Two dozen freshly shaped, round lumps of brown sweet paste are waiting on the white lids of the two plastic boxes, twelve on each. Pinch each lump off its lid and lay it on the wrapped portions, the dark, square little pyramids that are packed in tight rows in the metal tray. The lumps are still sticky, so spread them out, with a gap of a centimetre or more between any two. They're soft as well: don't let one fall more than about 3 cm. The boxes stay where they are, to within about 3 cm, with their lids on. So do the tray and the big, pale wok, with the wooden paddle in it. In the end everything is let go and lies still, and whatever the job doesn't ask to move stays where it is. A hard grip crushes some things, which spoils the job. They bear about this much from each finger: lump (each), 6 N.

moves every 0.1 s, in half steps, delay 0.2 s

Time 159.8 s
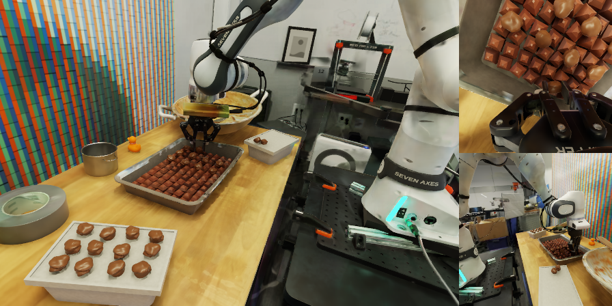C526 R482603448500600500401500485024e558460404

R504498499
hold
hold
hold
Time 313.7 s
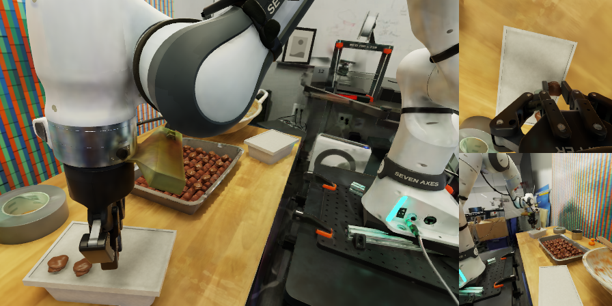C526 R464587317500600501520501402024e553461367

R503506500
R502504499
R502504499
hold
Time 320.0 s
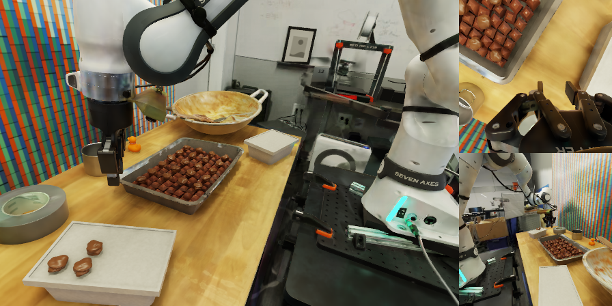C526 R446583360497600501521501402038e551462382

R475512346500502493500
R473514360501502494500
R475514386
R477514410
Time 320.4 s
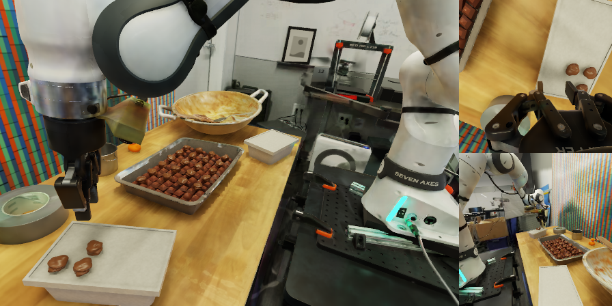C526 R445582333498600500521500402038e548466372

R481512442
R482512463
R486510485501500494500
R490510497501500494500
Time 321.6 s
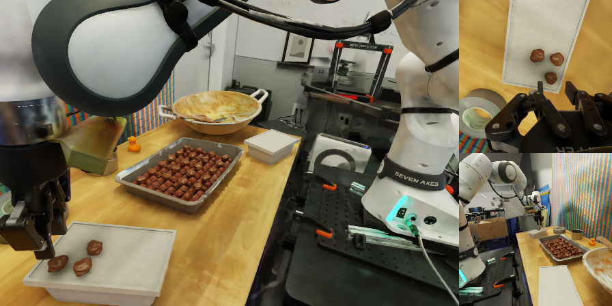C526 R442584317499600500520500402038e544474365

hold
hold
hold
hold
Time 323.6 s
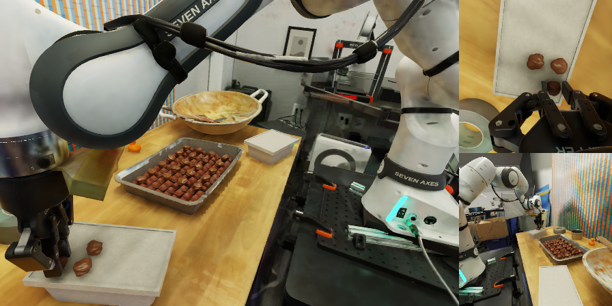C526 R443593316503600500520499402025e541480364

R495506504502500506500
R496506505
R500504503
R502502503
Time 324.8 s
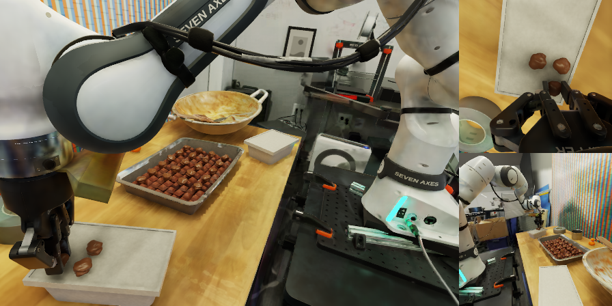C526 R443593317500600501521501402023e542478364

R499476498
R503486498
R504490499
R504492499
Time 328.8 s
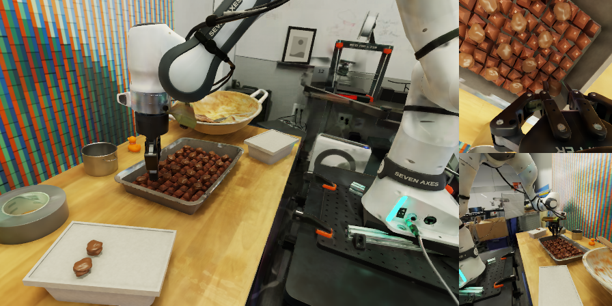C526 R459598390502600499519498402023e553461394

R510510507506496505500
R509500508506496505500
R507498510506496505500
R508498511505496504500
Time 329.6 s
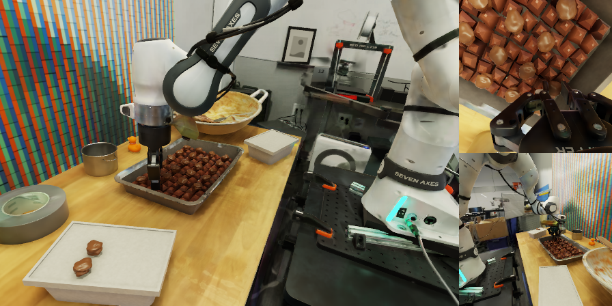C526 R460603390501600498520498402023e551464394

R508494504
R504496502
R500496500
R498498497
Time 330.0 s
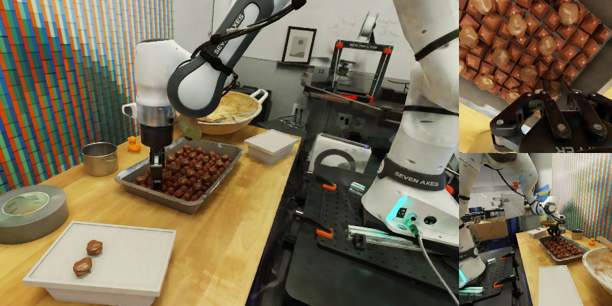C526 R461603390500600500521500402023e552463393

R498498497
R498500497
hold
hold
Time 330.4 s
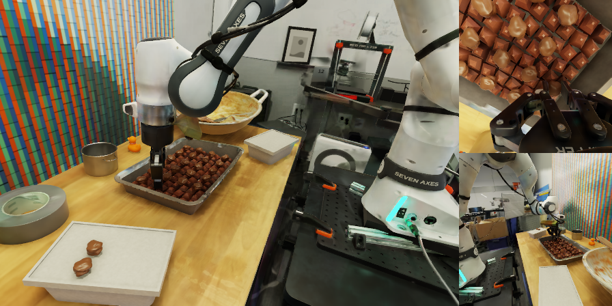C526 R461603391500600501520501402023e552462393

hold
R499500498498500501515
R499500498498500501515
R499500498500500500513
hold
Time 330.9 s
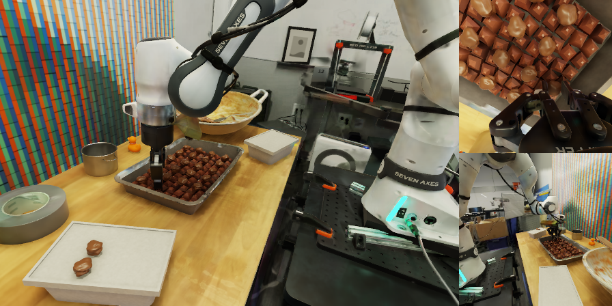C526 R461602390500600501520501402029e552462393

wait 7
R506482501
R510462500
R507422480499492498500
R507386460499484498500
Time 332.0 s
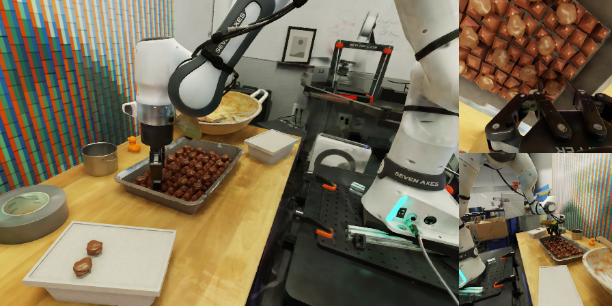C526 R461602390499600501520501402038e553462393

R499388411498470497500
R489406371498456497500
R486446338498446494500
R483478323498440494500
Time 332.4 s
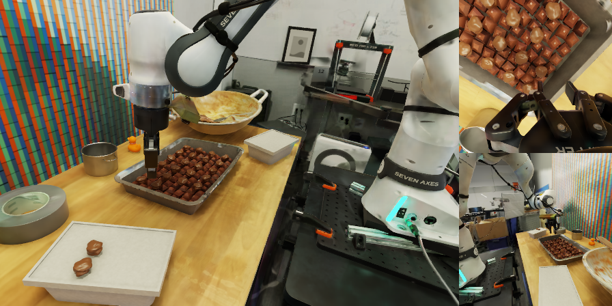C526 R459589382498600501528502404038e557457390

R476498324499438496500
R468508327499436496500
R464514345499438496500
R460516360499440496500
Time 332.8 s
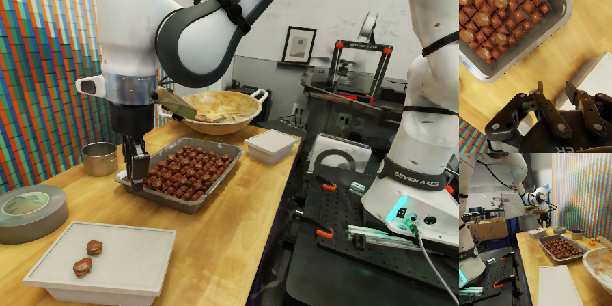C526 R458582355498600501554502416038e557456383

R461516387499450496500
R465514409499460496500
R469514438499474496500
R473512458499484496500
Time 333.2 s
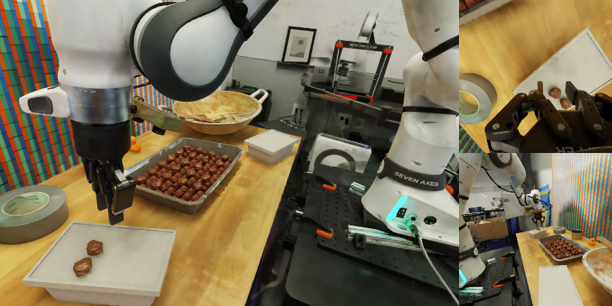C526 R455582333498600500575502434038e552460377

R479510478499490496500
R483510490499494496500
R486508498499494496500
R488508501499494496500
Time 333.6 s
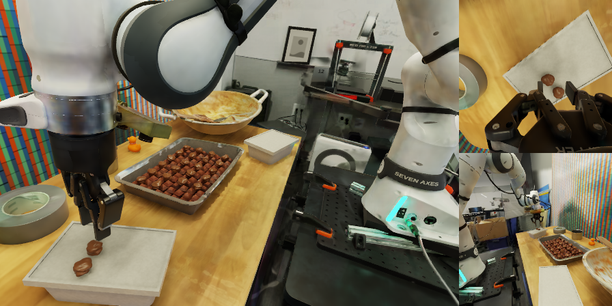C526 R453583326498600500579502439038e550464374

R490508500501494494500
R490508500501496494500
R490508497
R492506496
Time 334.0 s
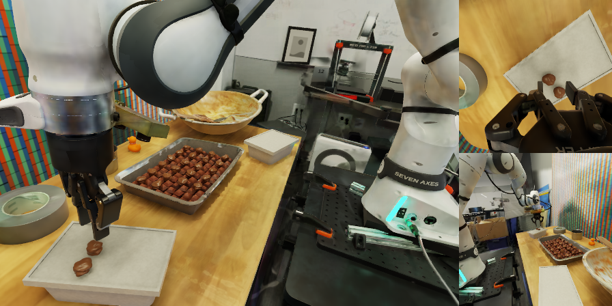C526 R453583326498600501580502440038e549464374

R496504495
hold
hold
R503496500
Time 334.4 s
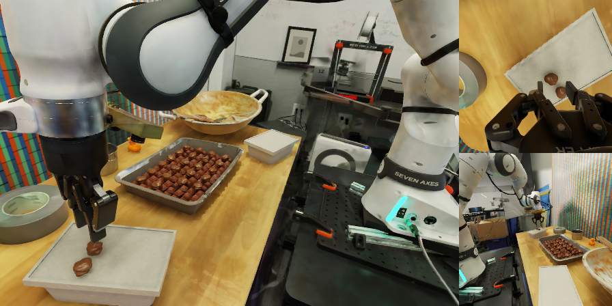C526 R451584326500600501581500441038e548466374

R503496500
R504498502
R504498502
R504498502
R504498502
R504498502
R504498502
R504498502
R504498502
R504498502
R504498502
R504498502
R504498502
R499510498
R493520498
R493536498
R490550497
R489556496
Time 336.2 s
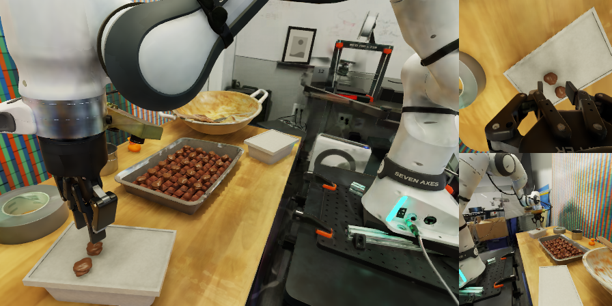C526 R451585326500600501581500441038e547467374

R487556492
R481546492
R478536491498500507500
R482526493498500507500
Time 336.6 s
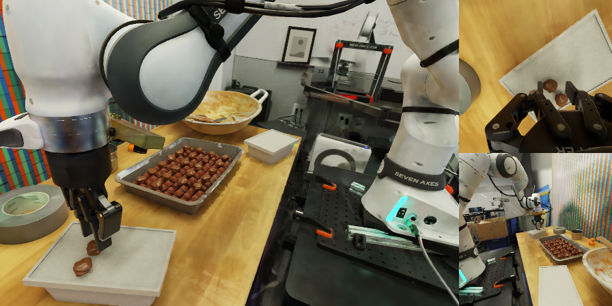C526 R453590327503600501581498441038e546469374

R486520495499500506500
R489518496499500506485
R488516497499500506485
R486516495499500506488
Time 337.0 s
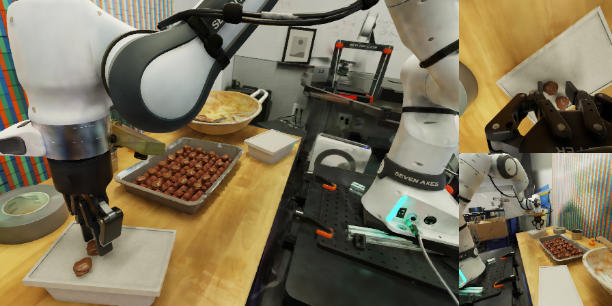C526 R453592326503600500581498441037e545470374

R489516496
R491516494
R491516494
R491514494
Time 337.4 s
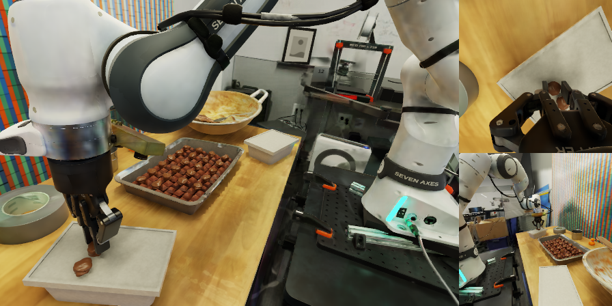C526 R453592327502600500581498441024e545470374

R491514494
R491512494
R492508496
R493506498
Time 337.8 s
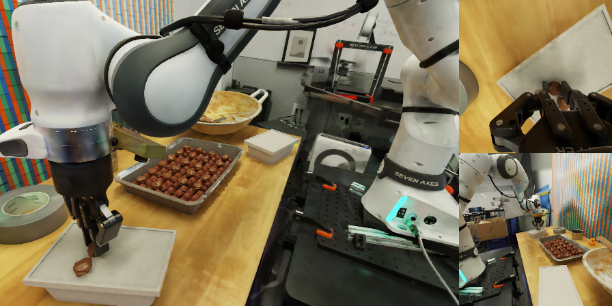C526 R452593326501600500581499441024e545470374

R500496500
R505486504
R505472504
R505460504
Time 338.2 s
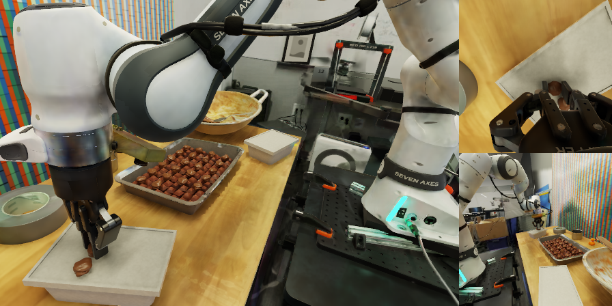C526 R452594326500600500581500441024e545470374

R501456502
R497454500
R500460500
R504466502
R508472504
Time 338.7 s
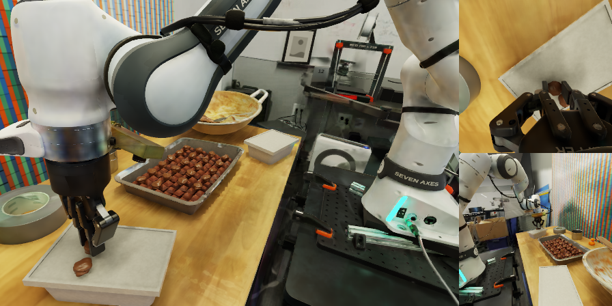C526 R451592326499600500581501441024e545470374

R509472506
R511476504
R510480503
R508488501
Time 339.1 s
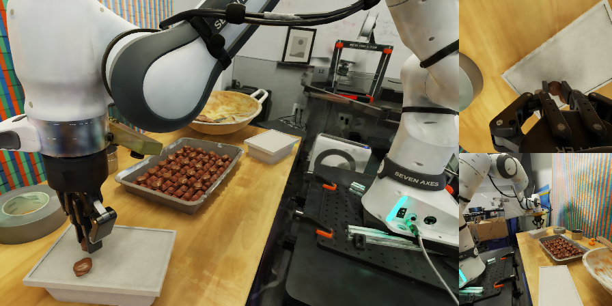C526 R451590326499600500581501441024e546469374

R506498501
R502504503
R501506502
R501506502
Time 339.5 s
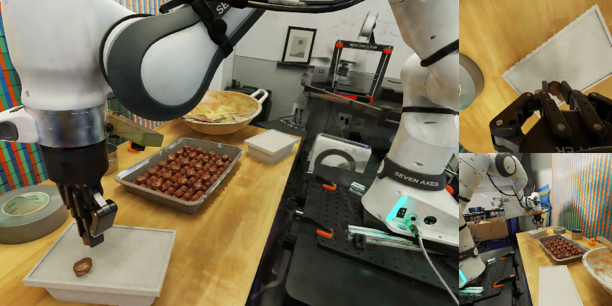C526 R451587326500600501580500440024e547468374

R502506499
R502506496
R500506497
R500504497
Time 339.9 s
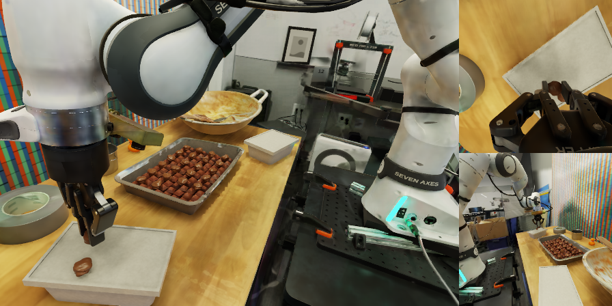C526 R452587326500600500580500440024e547468374

R499504498
hold
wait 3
R496500498
R496500498
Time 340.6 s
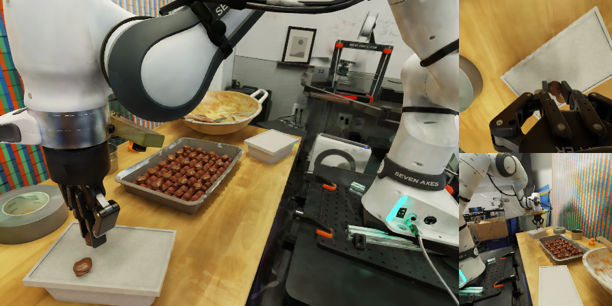C526 R452588326501600500581500441024e547468374

R496500498
R496500498
R496500498
R505490514
R513480528
R527480572
R539480613
R556480653
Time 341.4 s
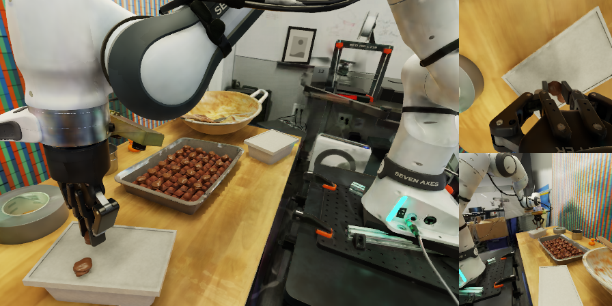C526 R452588327501600499581499441024e547467376

R572482673
R582482681
R590482680
R589490673
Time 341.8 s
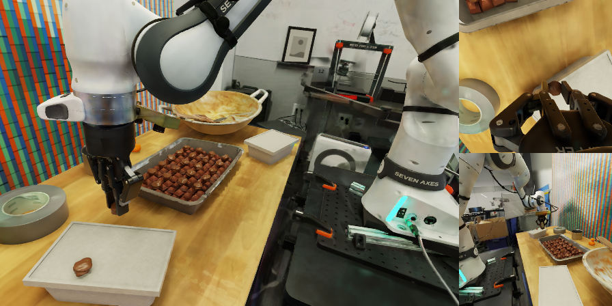C526 R455587348501600499580499441024e552461384

R588500669
R573528638
R555556611
R539570566
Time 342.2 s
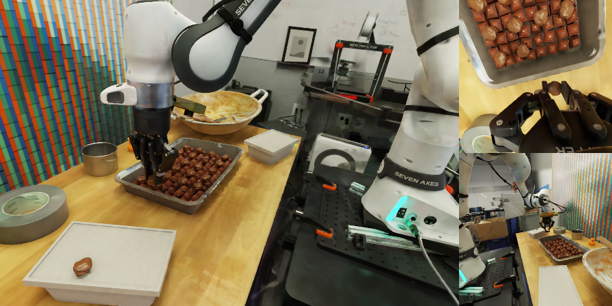C526 R465588375501600499580499440024e559455392

R524576532
R516562511
R512548503504496502500
R507526502506498501500
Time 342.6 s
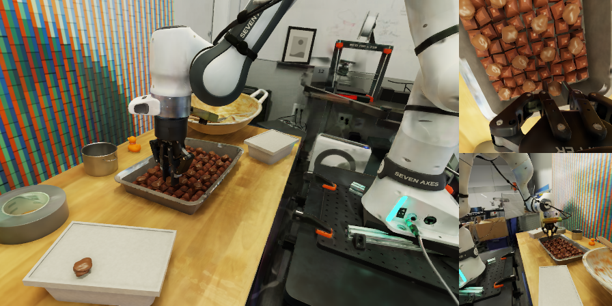C526 R471598386501600498580498440024e559456397

R505512504507498502500
R502502506507498502500
R503498508507500502500
R503498508508500501500
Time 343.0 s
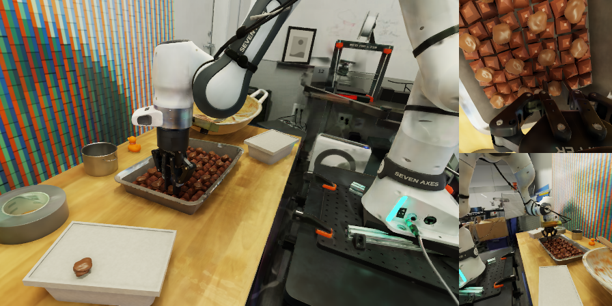C526 R472603385501600497581498441024e557458398

R504498509507500500500
R505498506506500501500
R504496505
R502496503
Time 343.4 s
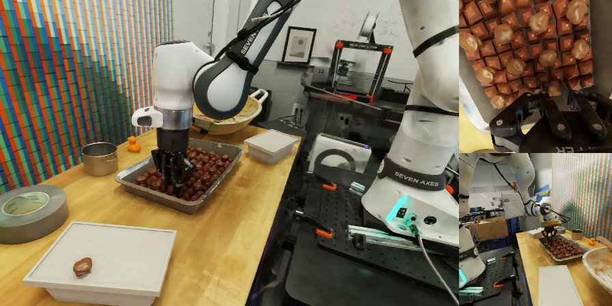C526 R472603386500600499581499441024e557459397

R502494503
R504494502
R503494500
R503496500
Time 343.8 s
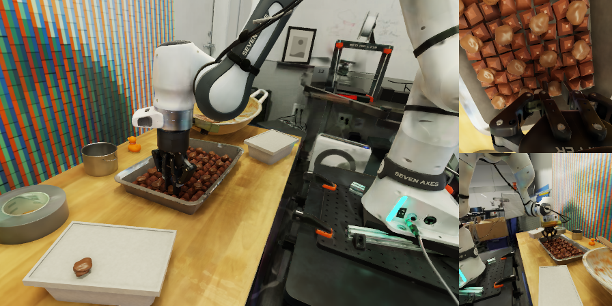C526 R472603386500600500581500441024e557458397

hold
hold
hold
hold
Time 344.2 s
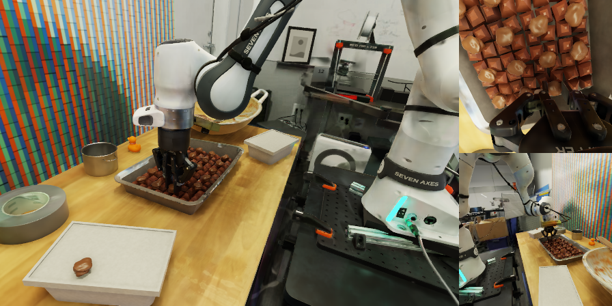C526 R472602386500600500581500441024e557458397

R500502500500500500513
R500502500500500500513
R500502500500500500511
hold
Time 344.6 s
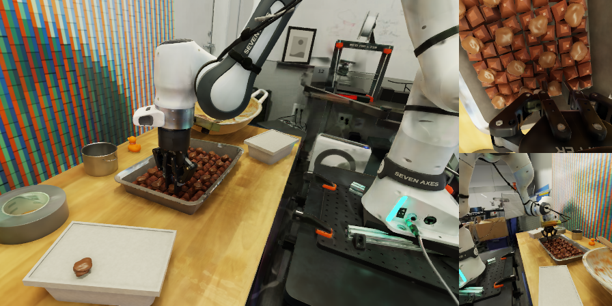C526 R472602386500600500581500441030e558458397

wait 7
R502484499
R507466500
R502426483500506500500
R500390467499510498500
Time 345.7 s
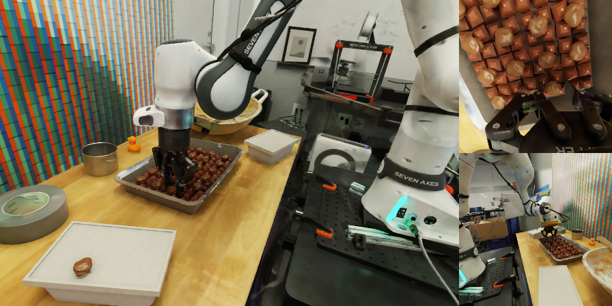C526 R472602386500600500581500441037e558457396

R487386420498522497500
R476396381499530496500
R466432348498536494500
R461464327497540492500
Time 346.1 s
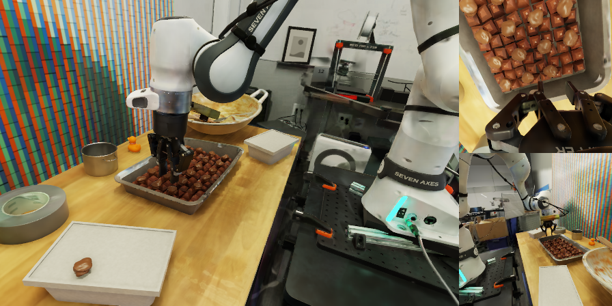C526 R469590381497600501577503436037e562453393

R457488322495544494500
R451502327494546492500
R446510333496546491500
R440514340496546491500
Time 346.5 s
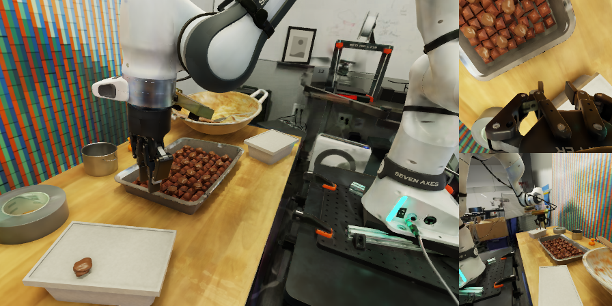C526 R465582356496600502563504423037e561452383

R441516354497544492500
R445516366497544492500
R453514393498536491500
R459514416498528491500
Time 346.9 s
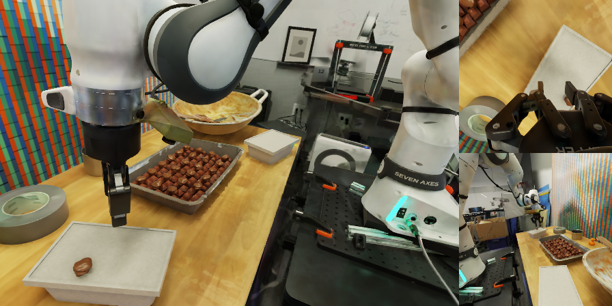C526 R458582331496600501545502411037e555458374

R467512442498518491500
R474512462498512491500
R483510480498506491500
R488508491500504493500
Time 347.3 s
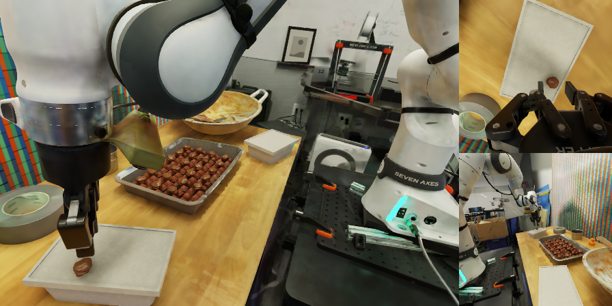C526 R454583318496600501533502406037e551464368

R494508495500502493500
R496506498500502493500
R498506497500502493500
R498506497500502493500
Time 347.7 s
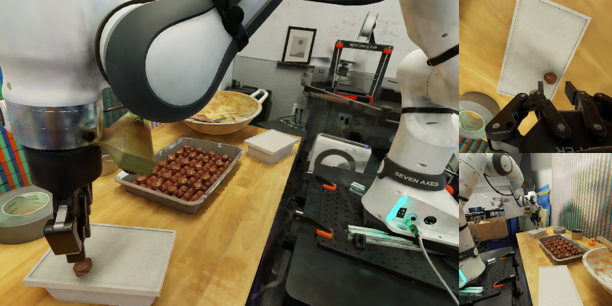C526 R452583317496600500531501405037e549465367

R499506496500502493500
R499506496498502494500
R501504494
hold
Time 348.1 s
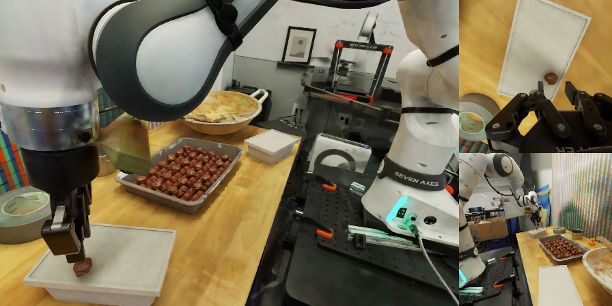C526 R452584317499600501531501405037e548467367

hold
hold
hold
hold
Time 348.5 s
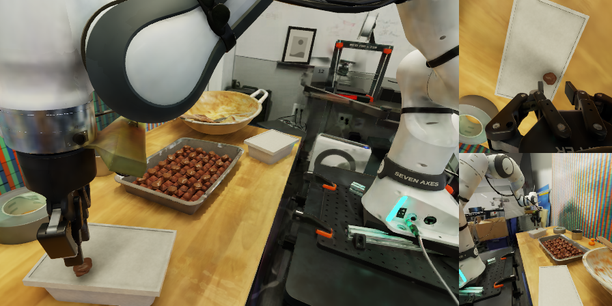C526 R452584316500600500530500404037e548468367

hold
hold
hold
hold
hold
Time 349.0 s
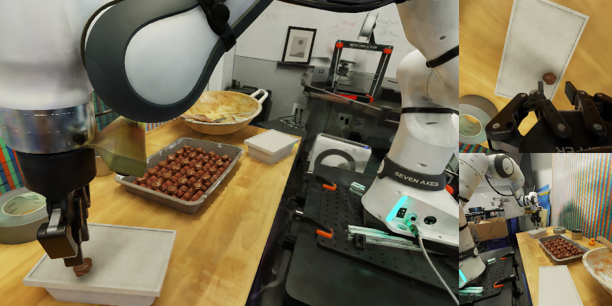C526 R452584316500600500530500405037e548468367

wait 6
R496508501
R490520500
R490536500
R490550500
R489556498
R486554495
R481544492
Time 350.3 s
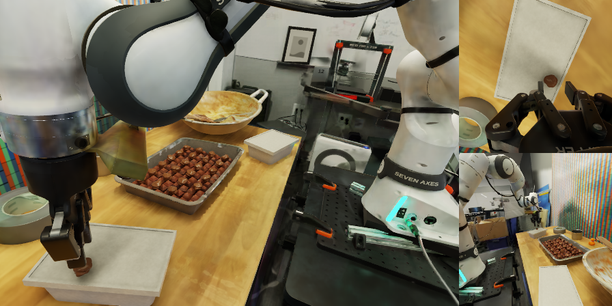C526 R453587317501600500530500405037e547469367

R478536491
R482526493500498507500
R486520495500498507500
R488516497500498507487
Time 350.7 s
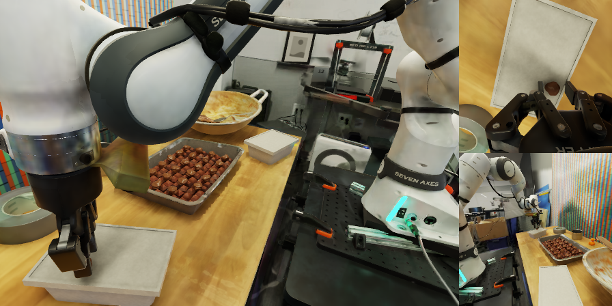C526 R453591317503600500530499405037e546471366

R488516497500498507487
R488516497500498507489
R488516497502498506500
R489516498502498506500
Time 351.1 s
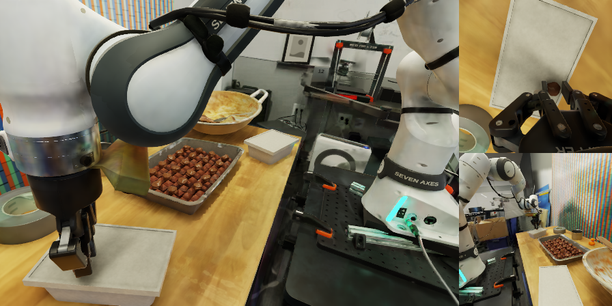C526 R453592317503600500530499405025e546471366

R489516498502498506500
R489514498
R490512497
R492510499
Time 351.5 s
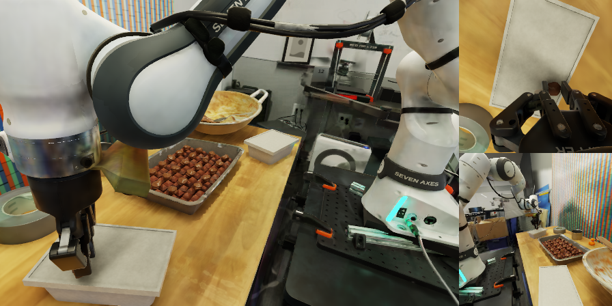C526 R453592317501600500531500405024e546471366

R494508499
R496504501
R501492502
R508484504
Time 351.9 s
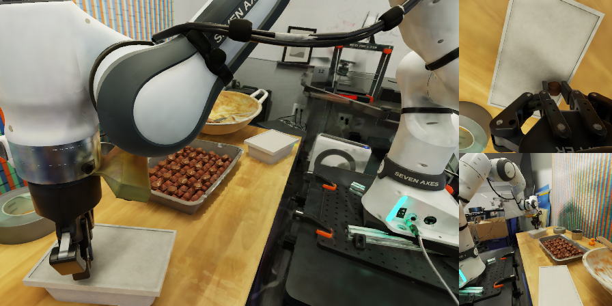C526 R452594316500600501532501405024e545472366

R508472504
R508460504
R504456502
R500454500
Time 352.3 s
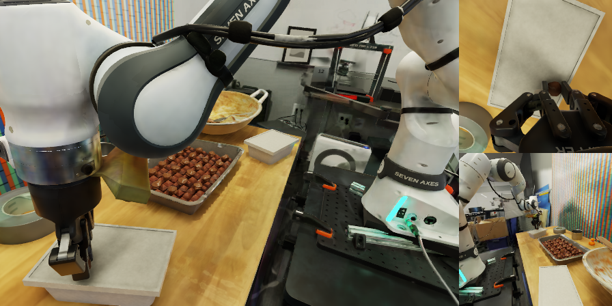C526 R452594316500600501531501405024e545472366

R503462500
R506468501
R511474502
R512478503
